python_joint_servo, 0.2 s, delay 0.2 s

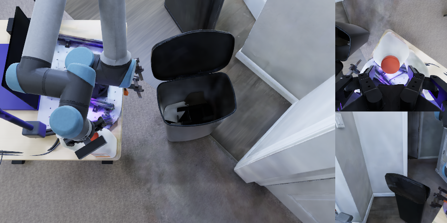R joints -280 -117 125 -93 -94 -43, 67 -288 986, -6 11 -99, -84 -55 -1, 68. Camera 328 -495 1929, 1 29 -96, 100 0 1
arm.servo_j([-4.883, -2.038, 2.189, -1.626, -1.648, -0.744])
arm.gripper.move(0.068)

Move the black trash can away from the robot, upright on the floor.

arm.servo_j([-4.717, -2.034, 2.106, -1.551, -1.628, -0.689])
arm.gripper.move(0.063)
